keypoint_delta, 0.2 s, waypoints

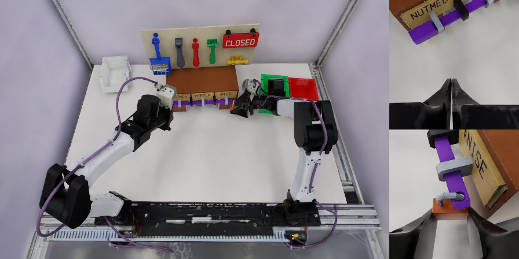R 142 892 604, -94 27 21, 22 0 98, 38. L -112 801 503, 39 56 73, 89 -3 -46, 0. Camera 957, -2 87 49, 100 3 0

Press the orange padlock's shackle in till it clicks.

R500498499503500515497500486 L469471496500485511499485511
